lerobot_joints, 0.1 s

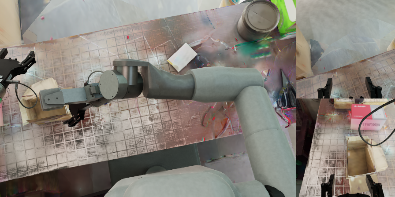R joints 64 6 -74 -97 48 58 19, 301 237 151, -2 71 -71, 100 4 1, 67. L joints 13 66 -22 -124 -80 54 11, 471 334 207, 79 -23 -57, -28 -96 1, 70. Camera 151 19 961, 17 -3 -98, -17 -99 0
{"right_j1.pos": 63.8, "right_j2.pos": 6.4, "right_j3.pos": -73.5, "right_j4.pos": -97.3, "right_j5.pos": 48.2, "right_j6.pos": 58.3, "right_j7.pos": 19.5, "right_grip.pos": 95, "left_j1.pos": 12.8, "left_j2.pos": 66.0, "left_j3.pos": -21.7, "left_j4.pos": -124.0, "left_j5.pos": -80.3, "left_j6.pos": 53.9, "left_j7.pos": 11.5, "left_grip.pos": 100}

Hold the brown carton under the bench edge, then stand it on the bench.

{"right_j1.pos": 62.3, "right_j2.pos": 4.4, "right_j3.pos": -76.6, "right_j4.pos": -93.3, "right_j5.pos": 46.4, "right_j6.pos": 54.4, "right_j7.pos": 19.7, "right_grip.pos": 66, "left_j1.pos": 12.8, "left_j2.pos": 66.0, "left_j3.pos": -21.7, "left_j4.pos": -124.0, "left_j5.pos": -80.3, "left_j6.pos": 53.9, "left_j7.pos": 11.5, "left_grip.pos": 100}
